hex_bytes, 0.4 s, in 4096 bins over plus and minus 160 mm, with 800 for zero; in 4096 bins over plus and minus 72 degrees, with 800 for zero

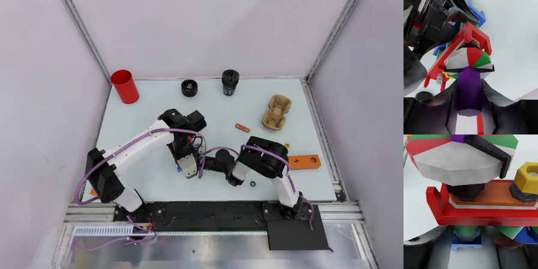R -93 900 383, -98 5 19, 19 0 98, 36. L -100 781 387, -1 100 1, -89 0 -46, 26. Camera 969, -1 86 51, 100 2 0

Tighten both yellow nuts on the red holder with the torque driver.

800800800800800800C4B80381E6EE80C80473FDAF
